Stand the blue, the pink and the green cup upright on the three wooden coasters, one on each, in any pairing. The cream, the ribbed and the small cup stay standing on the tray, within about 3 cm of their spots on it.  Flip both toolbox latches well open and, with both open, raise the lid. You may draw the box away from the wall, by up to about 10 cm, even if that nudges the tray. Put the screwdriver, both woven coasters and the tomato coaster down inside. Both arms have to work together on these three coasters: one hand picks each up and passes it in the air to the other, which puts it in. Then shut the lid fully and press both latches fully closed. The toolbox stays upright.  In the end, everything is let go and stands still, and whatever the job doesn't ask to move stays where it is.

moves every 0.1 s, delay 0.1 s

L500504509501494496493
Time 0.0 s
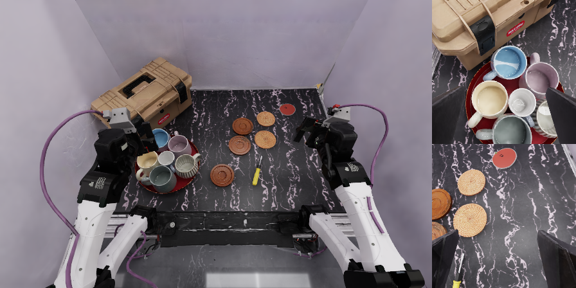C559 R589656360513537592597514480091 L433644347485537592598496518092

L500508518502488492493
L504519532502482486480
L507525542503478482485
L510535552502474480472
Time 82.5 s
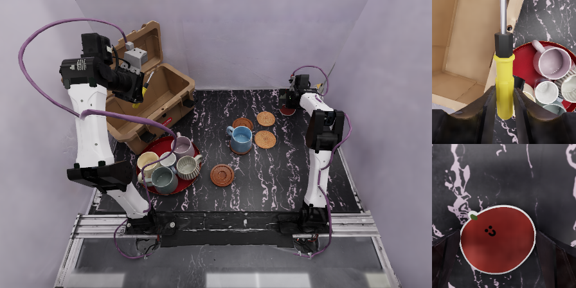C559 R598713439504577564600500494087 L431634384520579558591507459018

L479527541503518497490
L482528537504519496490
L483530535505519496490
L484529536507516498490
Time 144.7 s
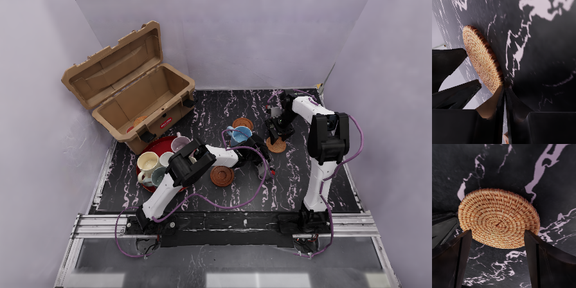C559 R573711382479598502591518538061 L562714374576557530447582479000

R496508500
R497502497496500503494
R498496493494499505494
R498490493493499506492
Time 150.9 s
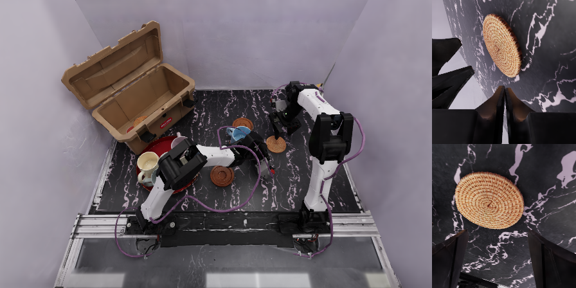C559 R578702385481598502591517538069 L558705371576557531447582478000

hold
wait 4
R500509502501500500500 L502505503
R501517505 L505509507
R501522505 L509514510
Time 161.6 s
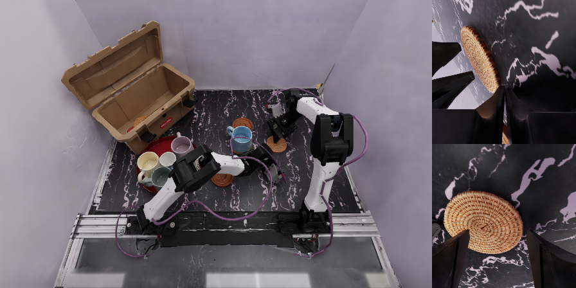C559 R577712385474596507581517556065 L563714369568558545452582467000

R485501494
R488498497
R491498498
R491498497
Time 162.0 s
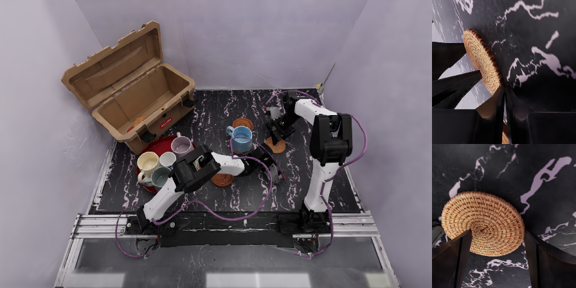C559 R575713384475597507581517556061 L563714369568558545452582468000

R491498497
R491498497
R491492494497500505494
R491486491494499506494
R492481492493499508491
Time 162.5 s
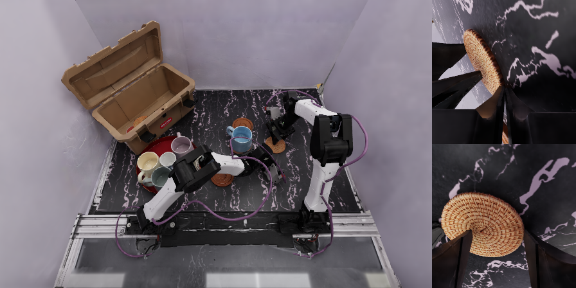C559 R575713385475596509582516555057 L563714370568558546452582468000

R492476490491499509494
R491475488491499510494
R492477485490499511500
R492479484489499511495
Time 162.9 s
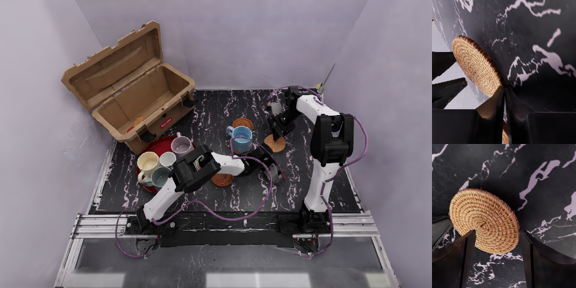C559 R575706386472596508581519555051 L563714370567558546452582468000

R491478483489499511500
R489478484489499511495
R489481483489499511500
R488483483489499511493
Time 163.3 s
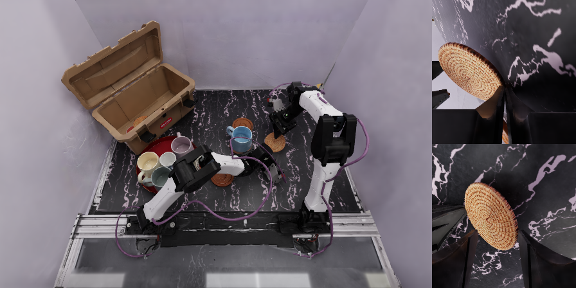C559 R573700385466594505580527554046 L563714370567557546452582468000

R488486484489499512494
R488492486490499511484
R491497492492499509484
R496502496494499506484
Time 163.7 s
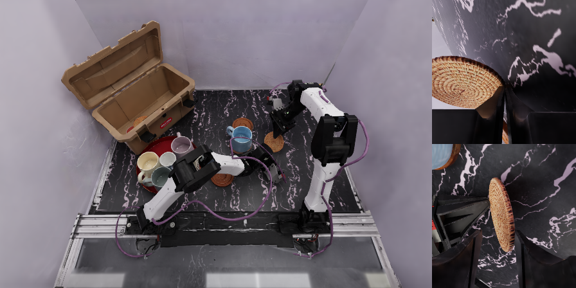C559 R569695381457590498576538552029 L563714370568557546452582468000

R500505498495499503484
R502504500497499502485
R503503502498499501487
R503503502498499501491 L495495497
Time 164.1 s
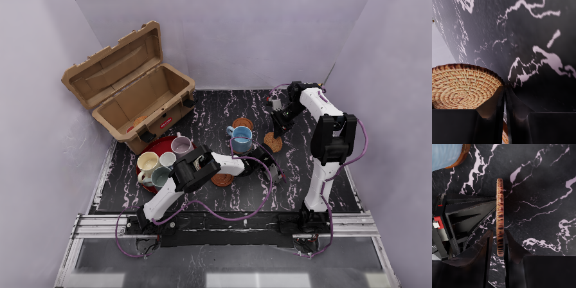C559 R568696380454589495575541551009 L563714370568557546452582468000

R504503502499499501493 L490489494
R504503501499500501494 L487482492
R503502501499499500495 L484475490
R502502500499499500495 L489475492
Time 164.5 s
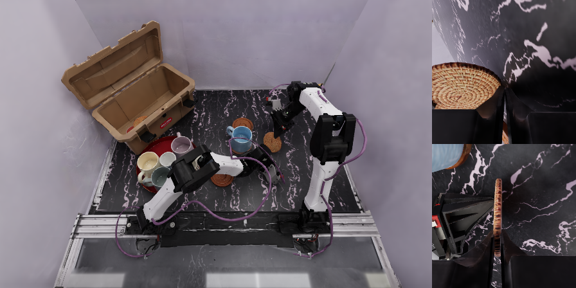C559 R567696380454588494575542552006 L560713368567558545451581468000

R502502501 L493479494
R502502500 L495487496
R502502500 L495495496
R502502500 L494497496
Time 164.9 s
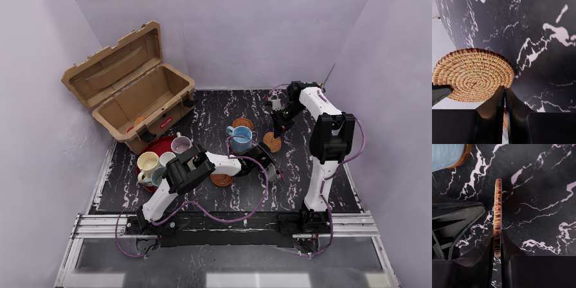C559 R567696380453588493574543552007 L560708368568557546453582469000

R502502500 L495497496
R502502500 L496496496
R502502500 L498494498
R502502500 L500494499
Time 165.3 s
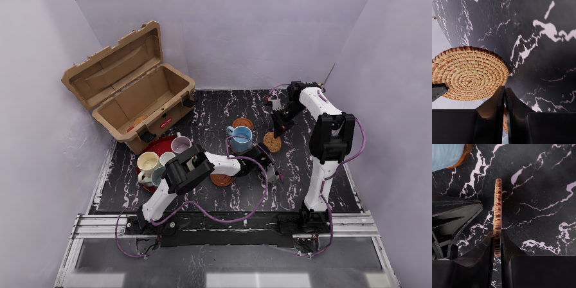C559 R567696380453588493574543552007 L559708367568558546452581468000

R502501500 L499497500
R502502500
R501501500 L499503500
R501501500 L499502500
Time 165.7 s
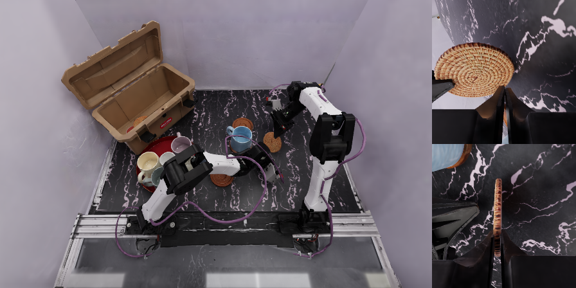C559 R567696380453588493574543552007 L559707367568558546452582468000

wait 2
R503491495497500499495 L495496498
R506480491495500499495 L490491494499500501500
R507467493495501499495 L481478489498499502500
R506454498497502501495 L477464486498499502500
R499451498497508503495 L475453487496497502514
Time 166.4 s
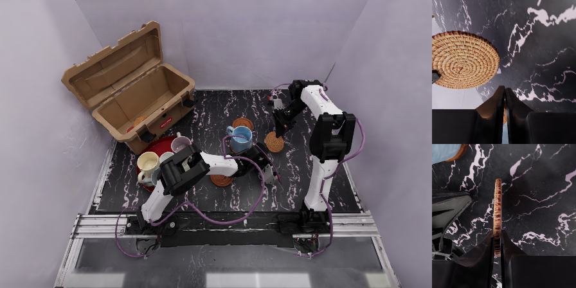C559 R570691381455589492575543550007 L554704364566560545450580466000

R493454494495513505495 L473450489494496502506
R483456482490522508495 L473447493490493503507
R475451475487529511495 L471446497487491504500
R468442473486536514495 L474437501487490503505
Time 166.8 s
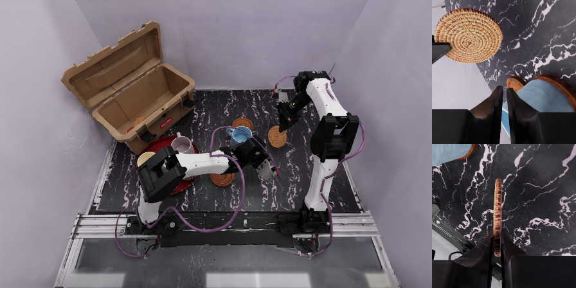C559 R570684380453588492580547537007 L547686361565562544452578460005

R464432469485540516495 L475427506488489501505
R465438476486538516495 L473427506487488500506
R467450483486534516495 L472431504486488500500
R470465492486529515495 L465443504481484499510
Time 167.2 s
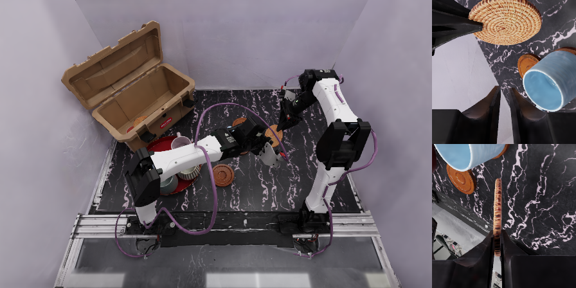C559 R563670372443582499582557503007 L542659364562563546461577449011

R472475498487526515495 L457453505476481497509
R468477504485527516495 L449470509472476494516
R464475507484529518495 L444486512469473493511
R464473507485527517495 L444505513467473494517
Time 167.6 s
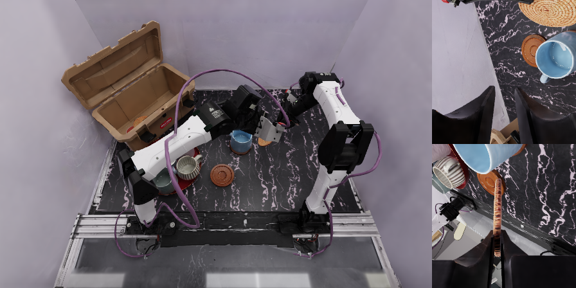C559 R558670372436577499574561472007 L529641368558565548481569430029

R466473507486524516495 L445513511467474494511
R468473507489519515495 L453513513470476493515
R469473507491516514495 L459513514472478494509
R465473511487518516495 L476514517479484495509
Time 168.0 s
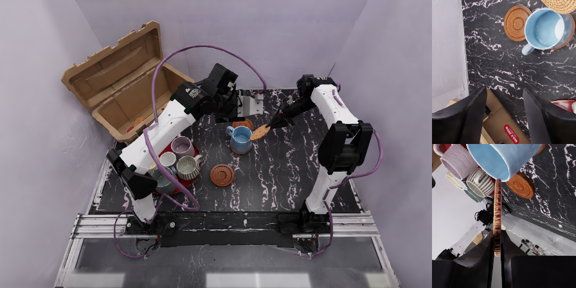C559 R552670375430571502560560448007 L511640374551573546508549413046

R461472516483521518495 L488516520485488496500
R450471525477523520495 L502524516490494498500
R443473533471524522495 L510527514493498499500
R441477537471521521495 L512521511495500499500
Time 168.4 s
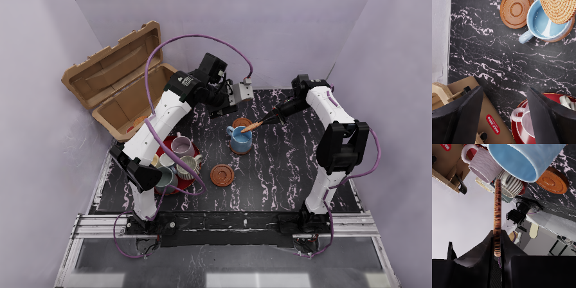C559 R542667380423564504541554427007 L507642378548576544520540410049

R444480540473518520495 L511517510497501499500
R456480532481512516495 L510515510497501499500
R465477524488508514495 L509514509
R476475513494504511495 L509514509
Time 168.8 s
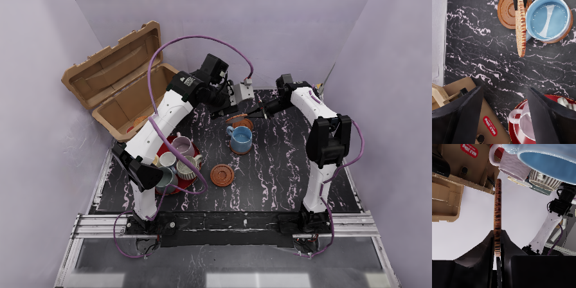C559 R530670390418557502524537410007 L507643378548576544520539410049

R483476507498502509495 L509514509
R487476502500500508495 L507513508
R488477501501499507495 L504508506
R489478500502499507495 L501501503
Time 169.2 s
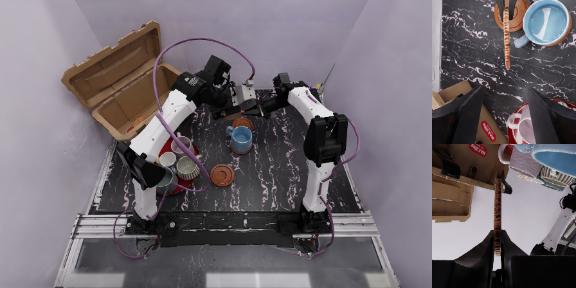C559 R528669392417555502520535408007 L509647380548577541519536409049

R489478500502499507495 L500497501
R490482499502498506495 L500496499
R493485498502499504495 L500497499
R497488499502499502495 L499497499
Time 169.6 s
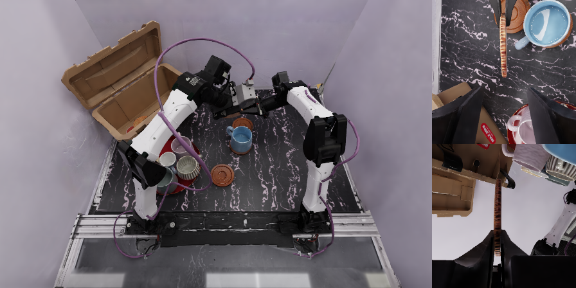C559 R526665392414551502520536409007 L509647381549577541520536409049

R500494499 L499497499
R501496499 L499497499
R502498498 L499497499
R502499498 L499497499
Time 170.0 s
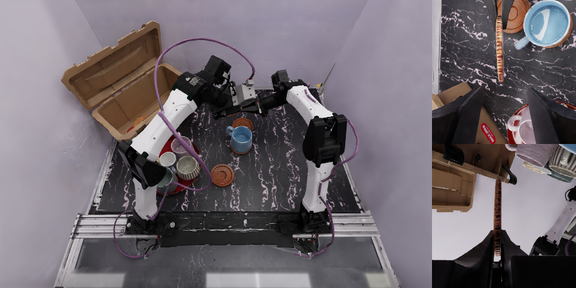C559 R525664392413550502519537409007 L509647381549577541520536409049

R502499498 L499497499
R501499498 L499497499
R501499498 L499498499
R501499498 L500498499
R501499499 L499497499
R501499499 L499498499
L500498499
L500498499
L499498499
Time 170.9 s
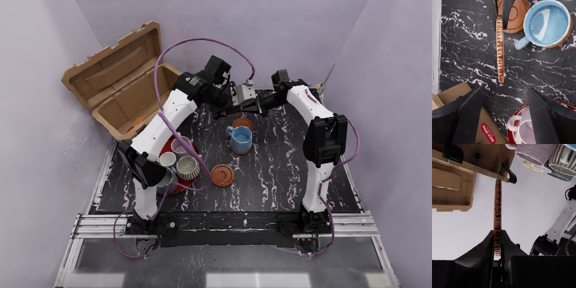C559 R525663392413550502519537409007 L509647381549577541520536409049

R501502500 L505502505502500499500
R501502501 L511507511
L516515515502500499495
L520524519502500499495
L520532518500500501488
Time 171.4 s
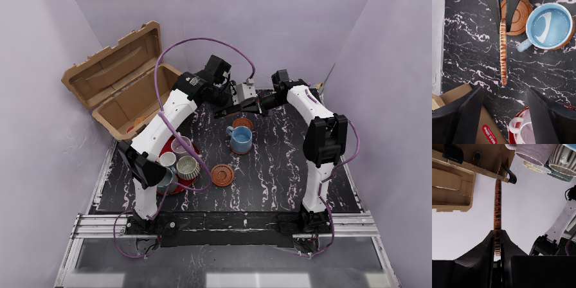C559 R525663392413550502520537409007 L511646383550575543520538410045

L517539516498500502489
L513536511497500503492
L510529507497500503500
L508521505498500502488
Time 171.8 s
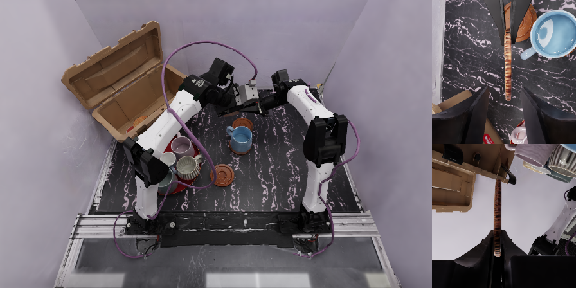C559 R525664392414550502520537409007 L513652386550575543520538410035

L507518503498500502494
L507517503498500502488
L507517503498500502492
L506517502498500502494
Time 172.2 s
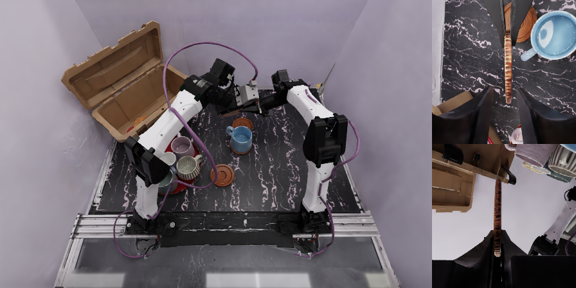C559 R525664392414550502520537409007 L514653386550575542520538410020

L504513501
L501507500
hold
hold
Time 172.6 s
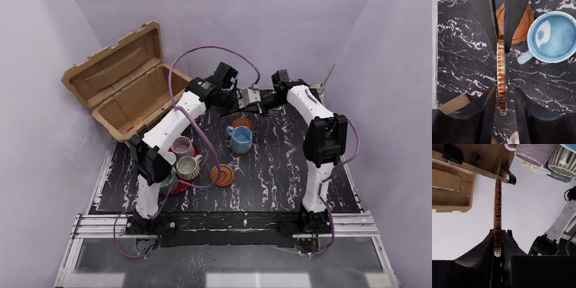C559 R525664392414550502520537409007 L516656386549577541519537409019

hold
L499500500500499500494
L499500500500499500494
L499499499500500500490
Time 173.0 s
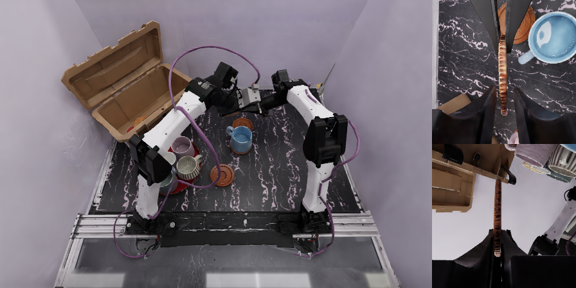C559 R525664392414550502520537409007 L515657387549577542520537409015

L499498499500500500492
L500498499500500500493
L500498498500501500495
L500498498500501500495
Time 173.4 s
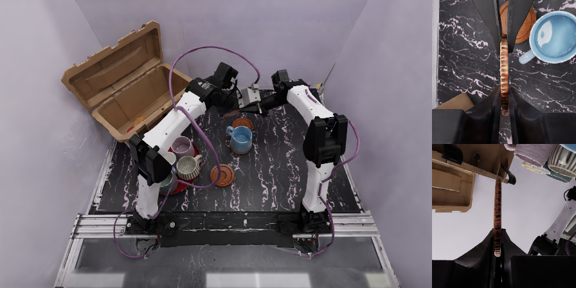C559 R525664392414550502520537409007 L515657387548577542520537409007

L500498498500501500495
L500498498500501500504
hold
L500499499
hold
hold
L500499499
L500499498
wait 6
R500500500500500500515
R500500500500500500515
R500500500500500500513
hold
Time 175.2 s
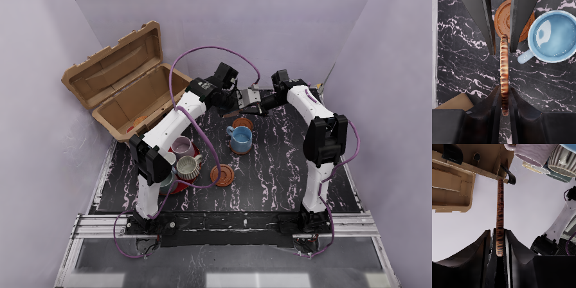C559 R525664392414550502520537409020 L515657386549577541519536409007

L499498502
L499498502
L499497502
R500500500500500500515 L499497502
R500500500500500500515 L499497502
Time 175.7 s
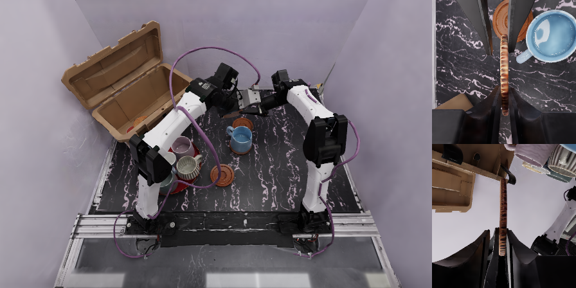C559 R525664392414550502520537409023 L515657386549577541519536409007

R500500500500500500512 L499497502
L499497502
L500497502
L500498502
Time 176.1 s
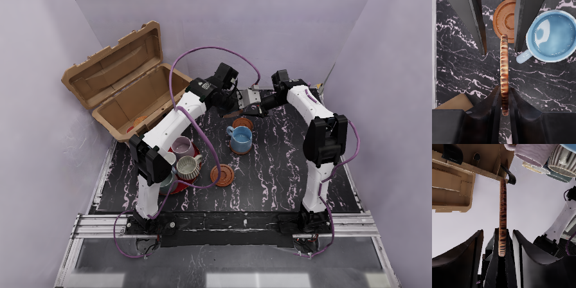C559 R525664392414550502520537409035 L515657386549577541519536409007

L500499502
L500499502
L500499502
R511495494498499500500 L500499502
R523490489497497499500 L500499502
R537488487500497494500 L500499502
R549488487503497490500
R557499483509497479507 L491493494499499501500
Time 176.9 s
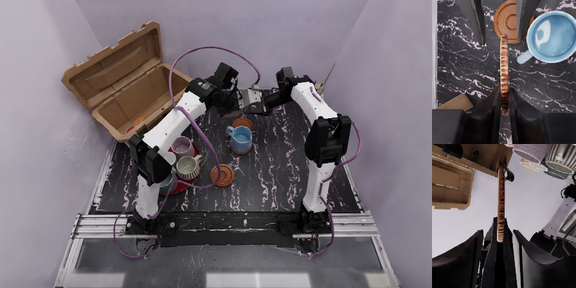C559 R533658391415552503521540411035 L516657386549577541519537409007

R561509477514495469507 L483486487497499502500
R566510470519494460513 L460472488498491503500
R571502465524493455508 L440459491499483504500
R576495463527493453513 L422450502503474503500
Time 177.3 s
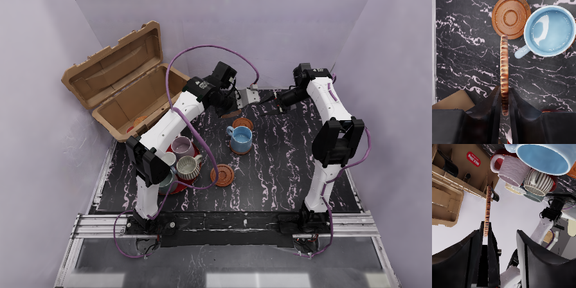C559 R550660388433573513535546418048 L510652383547578542521536409007

R580498463526493452508 L412446509505469503500
R581503467525494451513 L408459511505467503500
R582507471524495450508 L409470512504467503500
R582505476525495450512 L406485513503466503500
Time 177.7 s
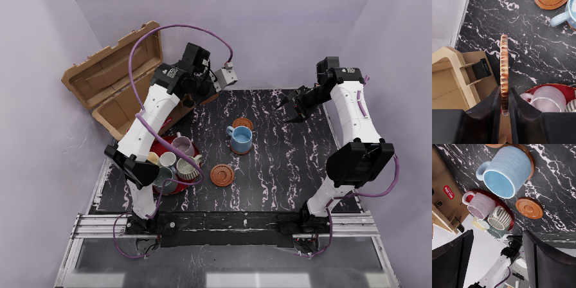C559 R570655376466588533557547433062 L485634388532572561546544423007

R583500479526495450507 L404492515504465502500
R583494481528494450512 L403502516504465502500
R583492482528494449508 L405506520506465502500
R580490482528494450513 L412514521507467501500
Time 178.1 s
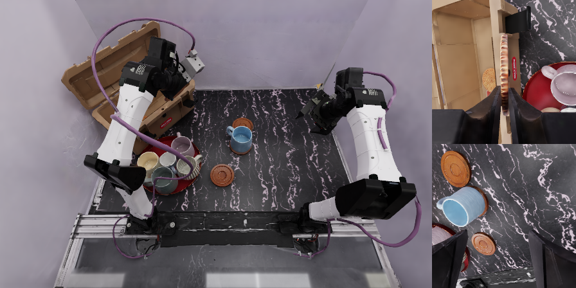C559 R590654366500583555577535447076 L455632391509570571568548444007

R577487484528494451508 L417522521507470501500
R571488484525495454511 L429531518503475501500
R565488485522497458506 L438533516501480501500
R553495486516500467507 L450537519497488499500
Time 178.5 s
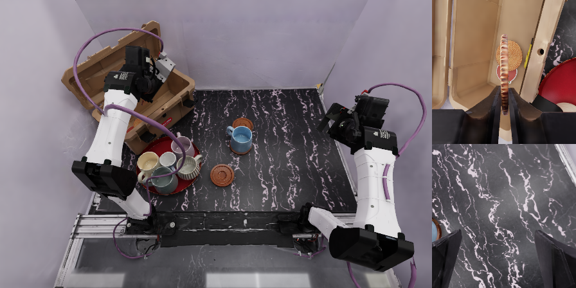C559 R609653356526561574589515456088 L432641394488569571579550465007

R543501487510502475500 L457543521492495498500
R527502495506501484500 L463552525486501497500
R516501502503499490500 L468564529480507495500
R509499507502498493500 L472564533479508496500
